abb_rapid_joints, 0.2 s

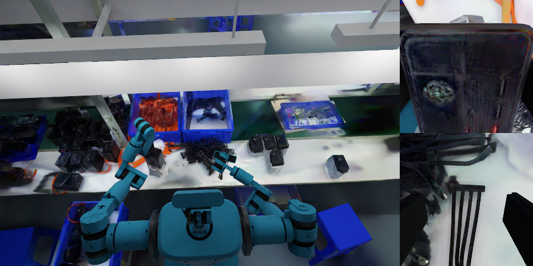R joints 134 -98 34 73 5 -97 -107, 559 -194 92, 44 -15 -89, -33 -94 0, 57. L joints -138 -94 123 -95 -28 136 -115, 523 295 285, 2 3 -100, 92 -38 0, 70. Camera -167 -8 1470, 56 -1 -83, -4 -100 -2
T_ROB_R: MoveAbsJ [134.2,-98.2,34.3,72.7,5.3,-97.1,-107.4], vmax, fine, tool0;
T_ROB_R: g_MoveTo 56.9;
T_ROB_L: MoveAbsJ [-137.8,-94.0,123.2,-95.4,-28.4,135.5,-114.6], vmax, fine, tool0;
T_ROB_L: g_MoveTo 69.5;

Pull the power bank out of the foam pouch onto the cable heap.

T_ROB_R: MoveAbsJ [133.5,-98.3,34.1,73.0,4.7,-97.3,-107.0], vmax, fine, tool0;
T_ROB_R: g_MoveTo 57.9;
T_ROB_L: MoveAbsJ [-137.9,-94.1,123.9,-95.4,-28.9,135.2,-113.2], vmax, fine, tool0;
T_ROB_L: g_MoveTo 39.8;
